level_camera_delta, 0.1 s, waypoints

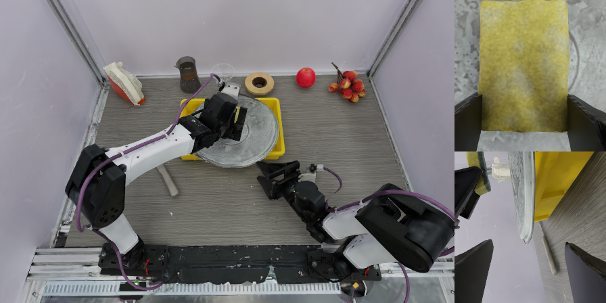R 88 759 364, -44 24 87, 11 97 -21, 67. L -23 704 505, 22 61 76, 95 3 -30, 66. Camera 853, -2 87 50, 100 3 0

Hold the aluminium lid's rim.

R501500500501500501498 L507492506504500496458
